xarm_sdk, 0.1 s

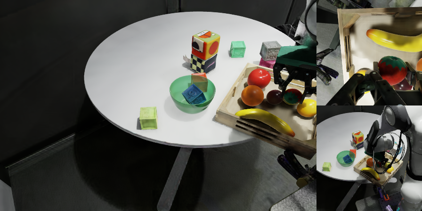R 386 17 112, -9 2 -100, 88 48 -7, 46. Camera 137 531 561, 65 -26 -71, -44 -90 -8
arm.set_servo_cartesian([386.1, 17.4, 112.1, -176.2, -3.4, 118.3])
arm.set_gripper_position(442)

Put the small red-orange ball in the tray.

arm.set_servo_cartesian([398.7, -3.2, 53.1, -175.3, -2.7, 117.1])
arm.set_gripper_position(53)
